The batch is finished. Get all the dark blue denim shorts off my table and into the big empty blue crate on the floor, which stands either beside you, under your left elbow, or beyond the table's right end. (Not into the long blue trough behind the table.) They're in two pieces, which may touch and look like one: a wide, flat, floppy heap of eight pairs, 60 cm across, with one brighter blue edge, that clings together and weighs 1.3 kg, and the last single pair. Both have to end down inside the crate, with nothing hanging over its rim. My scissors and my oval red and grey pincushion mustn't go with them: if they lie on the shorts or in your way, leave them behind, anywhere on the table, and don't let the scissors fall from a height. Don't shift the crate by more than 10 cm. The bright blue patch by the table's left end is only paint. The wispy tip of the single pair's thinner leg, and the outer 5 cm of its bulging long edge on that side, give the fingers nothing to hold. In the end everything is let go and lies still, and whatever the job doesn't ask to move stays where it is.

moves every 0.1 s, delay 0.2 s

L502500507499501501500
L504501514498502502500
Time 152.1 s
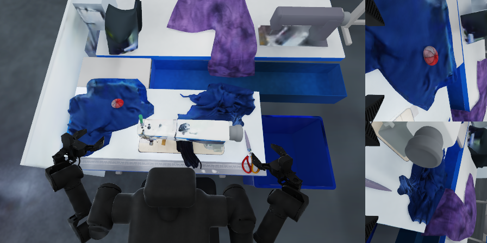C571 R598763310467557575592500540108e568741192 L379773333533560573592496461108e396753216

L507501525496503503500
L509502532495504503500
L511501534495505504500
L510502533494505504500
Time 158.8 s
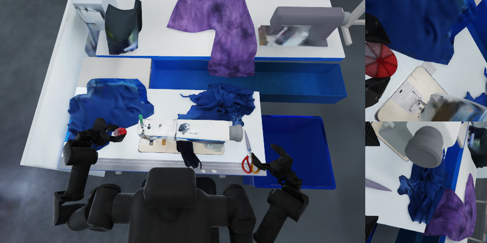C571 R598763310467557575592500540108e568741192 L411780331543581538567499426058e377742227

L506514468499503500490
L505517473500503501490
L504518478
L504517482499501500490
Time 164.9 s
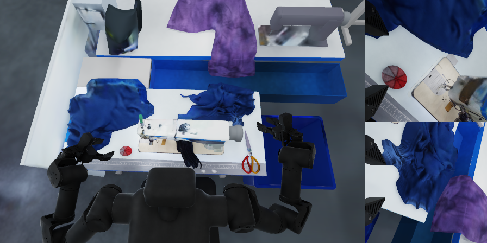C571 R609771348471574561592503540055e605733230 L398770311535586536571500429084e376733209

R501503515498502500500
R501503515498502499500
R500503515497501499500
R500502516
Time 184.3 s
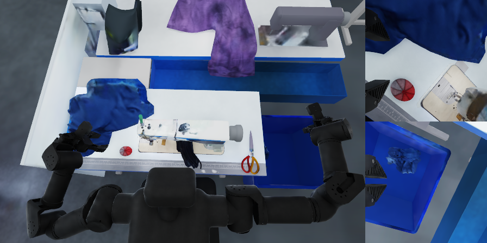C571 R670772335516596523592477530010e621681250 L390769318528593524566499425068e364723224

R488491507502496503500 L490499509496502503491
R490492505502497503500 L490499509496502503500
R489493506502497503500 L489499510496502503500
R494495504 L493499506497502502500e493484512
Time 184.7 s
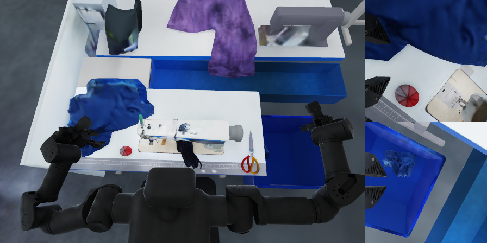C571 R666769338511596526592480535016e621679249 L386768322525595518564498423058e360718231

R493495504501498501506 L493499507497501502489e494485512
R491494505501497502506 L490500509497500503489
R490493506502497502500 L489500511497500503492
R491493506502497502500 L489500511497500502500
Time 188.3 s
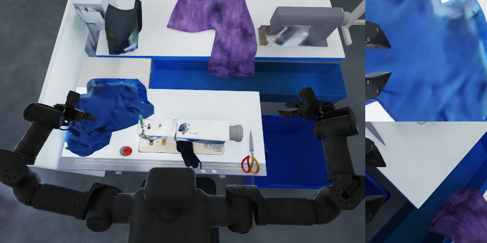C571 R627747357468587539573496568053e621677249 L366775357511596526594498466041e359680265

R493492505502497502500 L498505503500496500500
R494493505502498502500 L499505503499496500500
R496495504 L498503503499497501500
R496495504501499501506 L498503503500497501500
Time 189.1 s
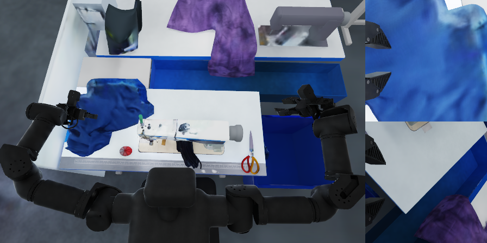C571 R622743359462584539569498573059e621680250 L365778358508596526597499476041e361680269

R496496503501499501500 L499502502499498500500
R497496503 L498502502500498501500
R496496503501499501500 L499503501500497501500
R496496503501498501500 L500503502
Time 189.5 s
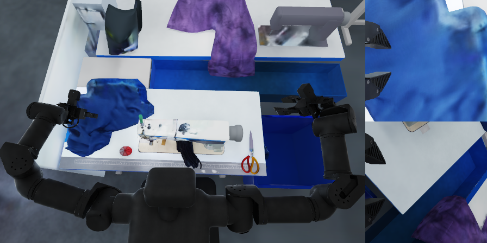C571 R621742360461583539568498574060e621681251 L365779359507596526598499478041e362680270

R496496503 L499503501499498500500
R497496503502499501500 L499503502
R497495503 L498503502500498500500
R498497501500499501500 L499503501500497500500
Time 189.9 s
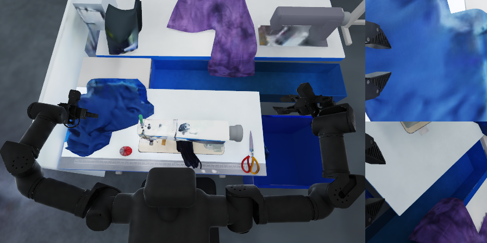C571 R619741361459583539566498575060e621683251 L365780360506597525598499481041e362680271

R496497502 L499502501
R499497503 L499502501
R500497502
R501498501
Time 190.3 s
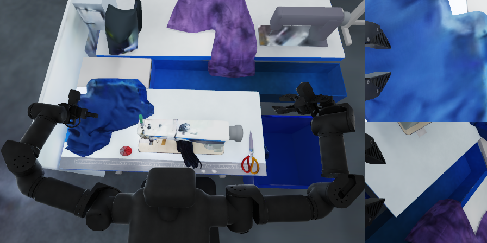C571 R618740361458582539565498576060e621684252 L364781360505597525599499484041e362680271

R501498501
hold
hold
hold
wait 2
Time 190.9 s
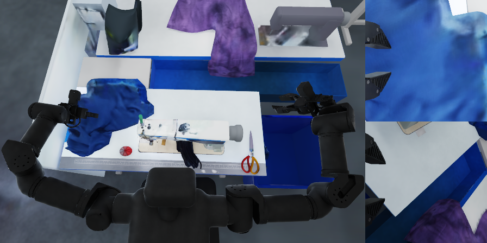C571 R618740362457582539565498576060e621684252 L364781360505597525599499484041e362680272

R494499502501499502500
R489497503502497503500
R489497503501497502500
R489497504501498502509
R486496505502498503509
R484496505502497503507
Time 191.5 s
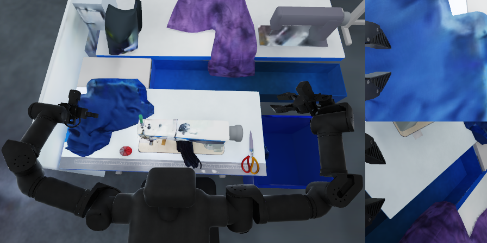C571 R615739363454580539563499577061e621686253 L364781360505597525599499484041e362680272

R484496505502496503500
R484496505502496503500
R485496505502497503500
R485495505502497503500
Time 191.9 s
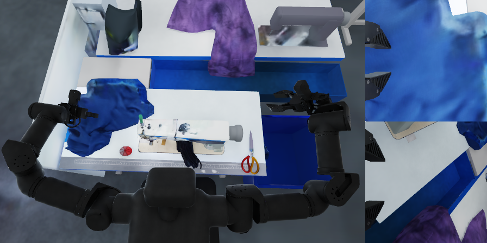C571 R609738365449577539560500580068e621688254 L364781360505597525599499484041e362680272

R489497503501498502500
R489497503501498501507
R487496504501497502507
R484496505502496503506
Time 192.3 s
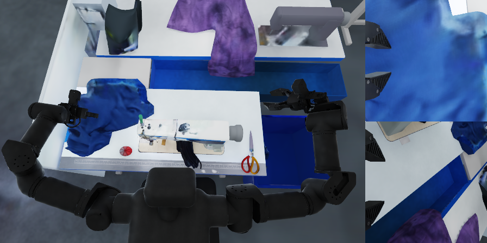C571 R604737366446575538558500582069e620691256 L364781360505597525599499484041e362680272

R485496506502497503500
R486496505502497503500
R486496505502497503500
R486496504501497503500
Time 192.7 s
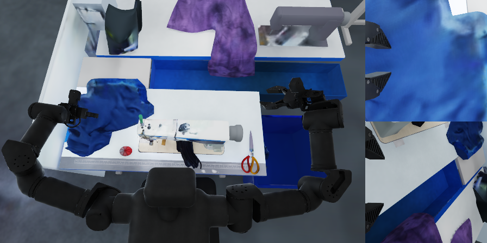C571 R599735368441572537554500584075e620694258 L364781360505597525599499484041e362680272

R491497503
R490498503501498502507
R488498504502497502507
R486498504502497503505
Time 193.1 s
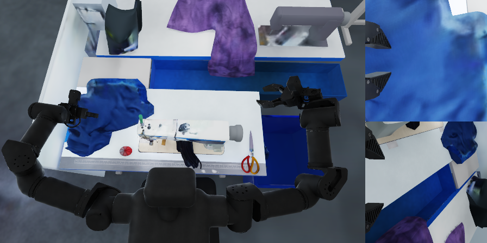C571 R594733370437569537551500586076e619697260 L364781360505597525599499484041e362680272

R486497504501497503500
R485497504501497503500e495512508
R485497505501497503500
R485496505502497503500
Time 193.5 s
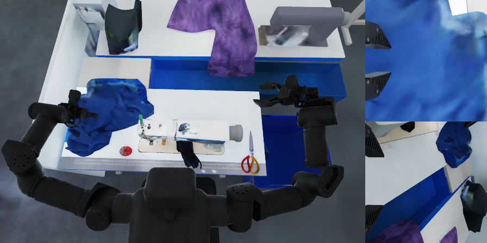C571 R589732371433566535547500588081e617699262 L364781360505597525599499484041e362680272

R491497503
R491498503501498501507
R487497504501497502507
R485497504501497503506
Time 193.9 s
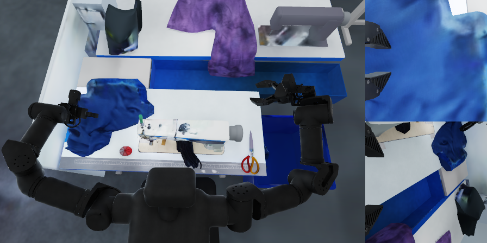C571 R584731373430563534544500590082e616702265 L364781360505597525599499484041e362680272

R486497504502497503500
R485497504502497503500
R485497504501497503500
R485497504501496503500
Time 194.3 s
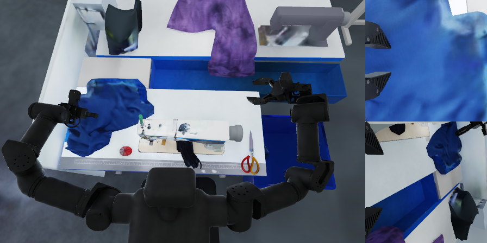C571 R578730375427559533541500591088e614704267 L364781360505597525599499484041e362680272

R491498503501498502500
R490499504501498502507
R488497504501497502507
R485497504501497503506
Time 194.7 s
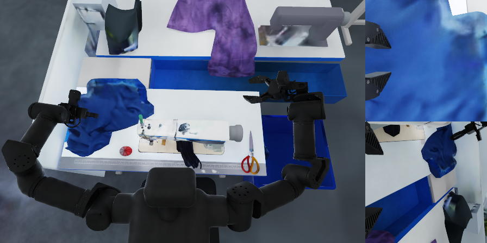C571 R574728376423556531537500593089e612706270 L364781360505597525599499484041e362680272

R486497505502497503500
R485497504502497503500
R485497504501497502500
R485497504501497502500
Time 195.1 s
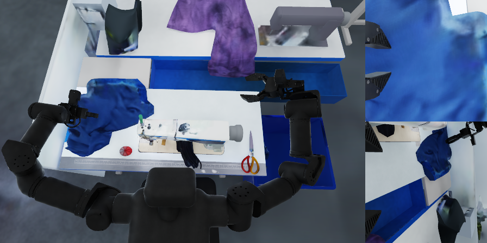C571 R568727378420553529533499594095e610708273 L364781360505597525599499484041e362680272

R490498503501498502500
R491499503501498502507
R488498504501497502507
R485497504502497503505
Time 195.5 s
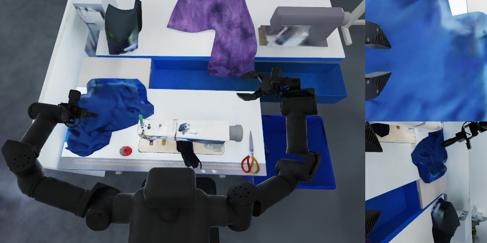C571 R564726379418550527530499595096e608710276 L364781360505597525599499484041e362680272

R486497504502497503500
R486497504501497503500
R486497505501497503500
R487497504502497502500
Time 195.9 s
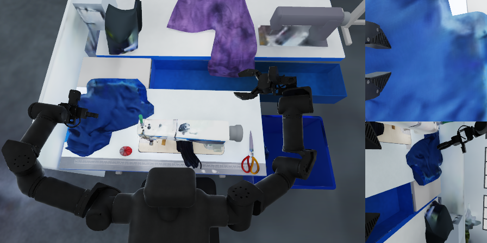C571 R558724381415546524526498596101e606711279 L364781360505597525599499484041e362680272

R490498503
R491498502501498502507
R491499503501498502507
R491499503500498502506
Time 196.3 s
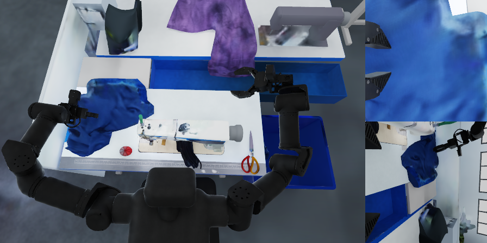C571 R554723383413543523523496597102e603712281 L364781360505597525599499484041e362680272

R491498502501498501500
R492499502501498501500
R493500502
R494500502500499501500
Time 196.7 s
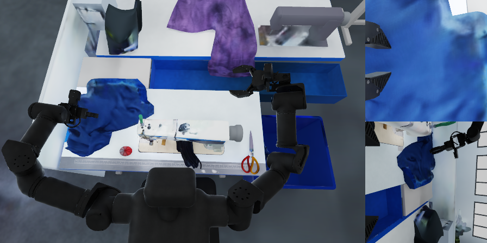C571 R551722384411541521521496598108e602713283 L364781360505597525599499484041e362680272

R495499502501499501500
R495500501
R495500501500499501500e501496502
R494500501e500495502
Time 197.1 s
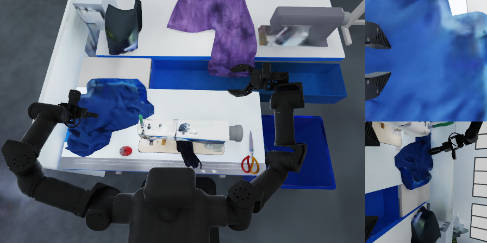C571 R549722384410539520520495598108e601713285 L364781360505597525599499484041e362680272

R496500501500499500500
R496499501501498501500
R495499502
R495501502
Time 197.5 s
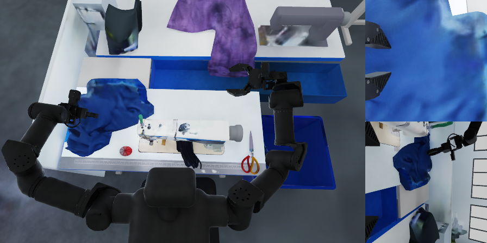C571 R547721385409538518518495598108e600712286 L364781360505597525599499484041e362680272

R495500501500499501500
R495500501
R495500501501499501500
R497500501
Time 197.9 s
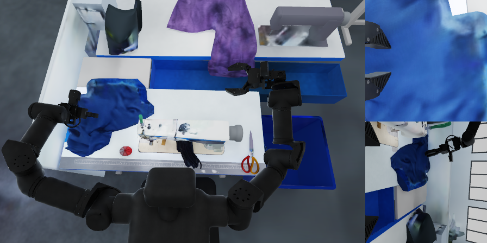C571 R545721385409537518517495598108e599712287 L364781360505597525599499484041e362680272

hold
hold
hold
hold
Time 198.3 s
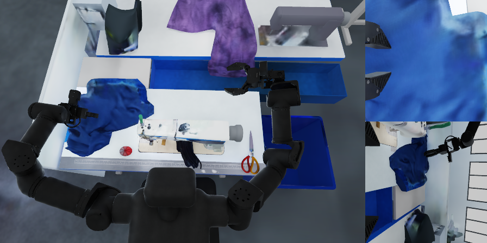C571 R545721386408536517516494598108e598713287 L364781360505597525599499484041e362680272

L500501500500499501500
L501503500
L502505500
L501506500
L500506500
L500505500
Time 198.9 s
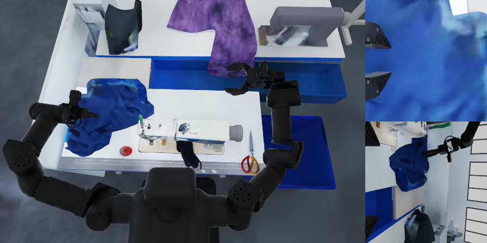C571 R545721386408536517516494598108e598713287 L364782360504597526599500485041e362680272

L500505500
L499505500
L499506499
L499505499
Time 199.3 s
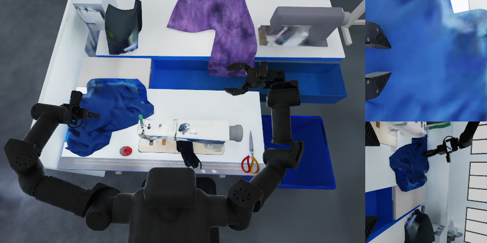C571 R545721386408536517516494598108e598713287 L365784361505597526599500484041e363681273

L499506499
L499507499
L500500500
L500500500500500500500
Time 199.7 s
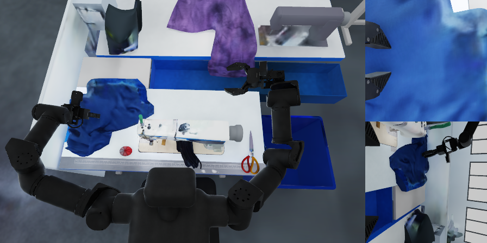C571 R545721386408536517516494598108e598713287 L365785362505596527599500484041e363681273

hold
hold
L499501499500500500460
L499501499500500500460
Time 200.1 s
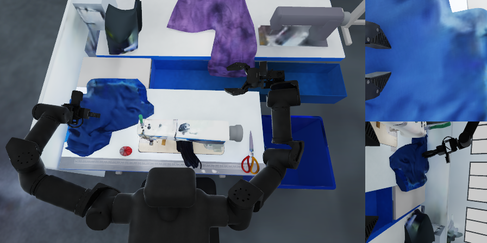C571 R545721386408536517516494598108e598713287 L365785362505596527599499484041e363681274

L501501498499500500469
L499502498499500500489
L499501498499500500488
L499501498500500500488
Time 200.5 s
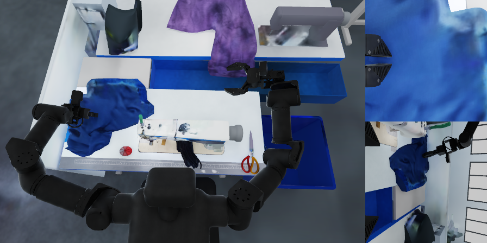C571 R545721386408536517516494598108e598713287 L365785362505596527599499484012e363681273

L503485500500504501490
L507469502501508501490
L512453507502511500490
L516445510503513500490
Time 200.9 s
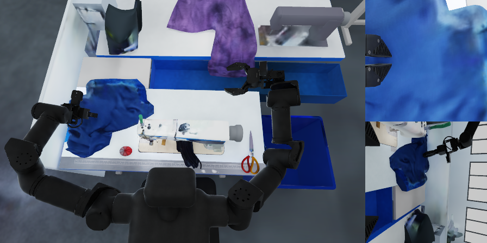C571 R545721386408536517516494598108e598713287 L366781361505597525598501479011e363679272

L512459514505508500490
L509480511504503499491
L504492507
L503493507
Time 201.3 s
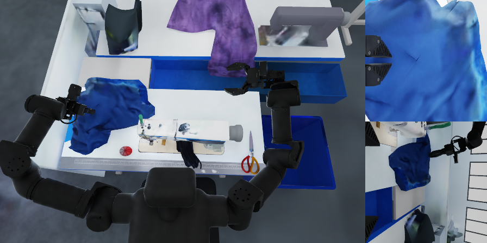C571 R545721386408536517516494598108e598713287 L369769361507596526595501469010e363675270

L503493506
L503493506
L503493506
L502495505
L502496504
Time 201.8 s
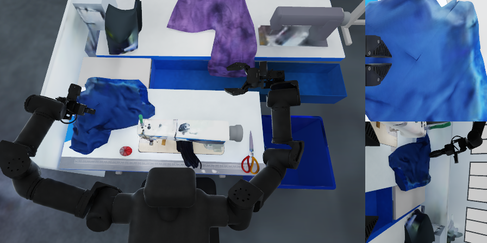C571 R545721386408536517516494598108e598713287 L369768362508596526595501468010e363675270

L501497503
L500498502
hold
hold
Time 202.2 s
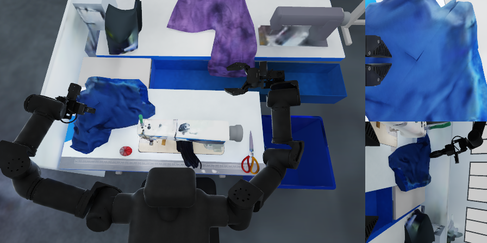C571 R545721386408536517516494598108e598713287 L369767362508596527595501468010e363675270

L501490499500503500491
L502481497500506501491
L506469498500510501491
L509461499500514500491
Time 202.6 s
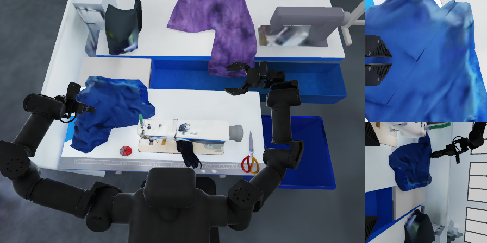C571 R545721386408536517516494598108e598713287 L370763363509596528593502464010e363673270

L513453503501517501491
L515451504502518502491
L518453507503518503491
L520455509504517504491
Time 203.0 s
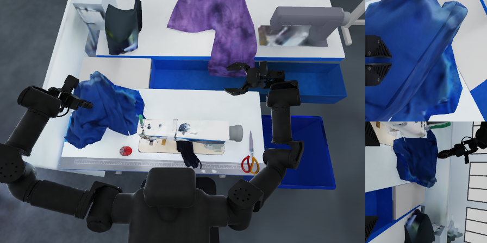C571 R545721386408536517516494598108e598713287 L375745364514596526582503442010e364666268

L523458510504517504491
L524460511504518505491
L524462511504518505491
L525463511504518505491
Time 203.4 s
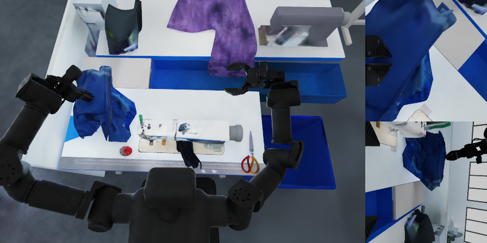C571 R545721386408536517516494598108e598713287 L385727368516595527563511424010e368658269

L525467511504517505491
L526471511504517504491
L527478510504517504491e508496509
L527484510504517504491e507498510
